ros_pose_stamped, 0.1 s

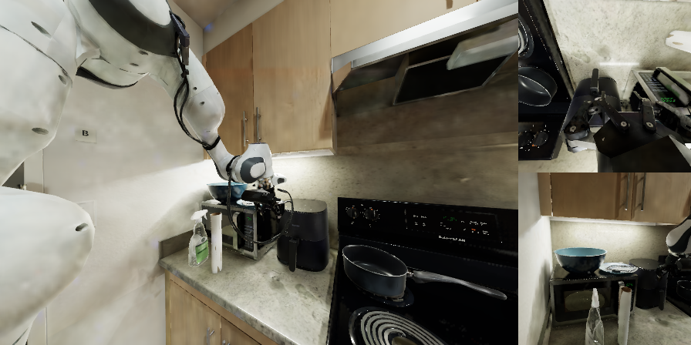R 630 -97 270, 34 -3 -94, 15 99 2, 63. Camera 10 -298 483, 92 38 0, 38 -92 -2
pose: {position: {x: 0.6303, y: -0.0975, z: 0.2704}, orientation: {x: 0.076, y: 0.982, z: -0.003, w: 0.174}}
gripper: {position: 0.0634}

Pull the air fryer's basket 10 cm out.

pose: {position: {x: 0.6504, y: -0.1282, z: 0.2448}, orientation: {x: 0.070, y: 0.981, z: -0.014, w: 0.180}}
gripper: {position: 0.0640}
